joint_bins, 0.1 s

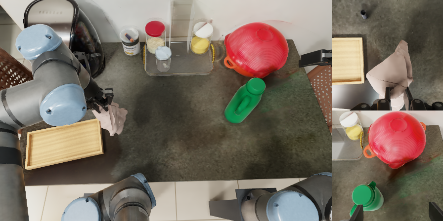R joints -71 -53 -113 -78 81 16, 371 -357 414, 47 1 -88, 0 -100 -1, 87. L joints -67 -62 -121 -89 84 12, 326 266 254, 2 -11 -99, 19 -98 11, 22. Camera 32 65 847, 43 -2 -90, -3 -100 1

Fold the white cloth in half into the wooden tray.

128 128 128 128 128 128 254 145 131 126 129 131 146 0
